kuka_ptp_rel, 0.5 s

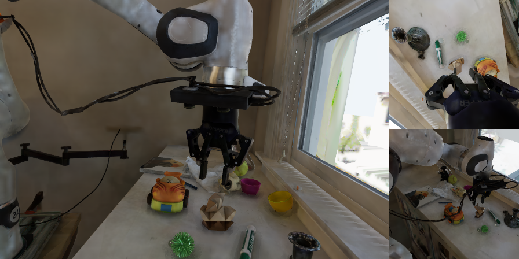R joints 0 -7 -16 -128 -2 122 -64, 484 -147 109, -1 -1 -100, -76 64 0, 45. Camera 329 -562 266, 24 96 -14, 97 -23 8

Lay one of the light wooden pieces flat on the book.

PTP_REL {A1 0.06, A2 0.46, A3 -0.17, A4 0.12, A5 -0.05, A6 0.24, A7 -0.39}
GRIP(44.6)
